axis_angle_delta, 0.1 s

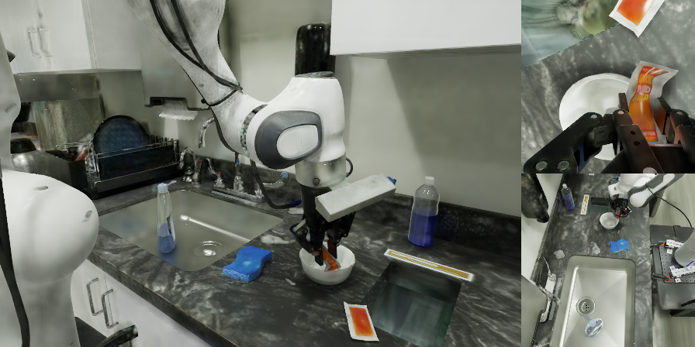R 432 -222 82, 15 -4 -99, -85 51 -15, 30. Camera -113 -431 422, 80 53 -28, 55 -84 -1

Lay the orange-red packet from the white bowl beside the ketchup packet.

position: -3.0 -0.6 0.0; rotation: 0.11 0.16 -0.98 14.3; gripper: 0.0
